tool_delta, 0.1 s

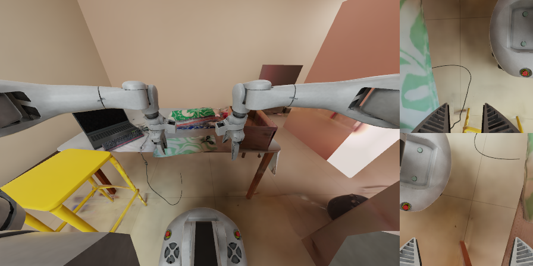R 168 433 482, 0 99 16, -23 -16 96, 119. L -204 443 489, 0 99 16, 2 16 -99, 42. Base. Camera 593, 0 55 83, 100 -1 0

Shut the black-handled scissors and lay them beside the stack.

R500500500 L500500500500500500500 B509503500
